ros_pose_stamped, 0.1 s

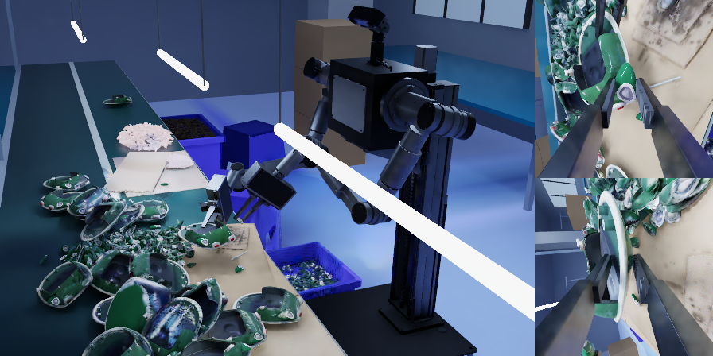R 544 -64 79, 58 74 -34, -21 -27 -94, 23. L 450 12 132, 63 -17 -75, -77 -8 -63, 21. Camera 947 1614 874, -32 -88 -34, -94 34 0
right_pose: {position: {x: 0.5440, y: -0.0639, z: 0.0791}, orientation: {x: -0.774, y: 0.268, z: -0.188, w: 0.542}}
right_gripper: {position: 0.0225}
left_pose: {position: {x: 0.4500, y: 0.0116, z: 0.1323}, orientation: {x: -0.670, y: 0.654, z: -0.305, w: 0.173}}
left_gripper: {position: 0.0205}

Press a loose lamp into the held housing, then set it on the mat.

right_pose: {position: {x: 0.5461, y: -0.0615, z: 0.0786}, orientation: {x: -0.773, y: 0.270, z: -0.190, w: 0.542}}
right_gripper: {position: 0.0000}
left_pose: {position: {x: 0.4609, y: 0.0154, z: 0.1251}, orientation: {x: -0.670, y: 0.653, z: -0.305, w: 0.175}}
left_gripper: {position: 0.0132}
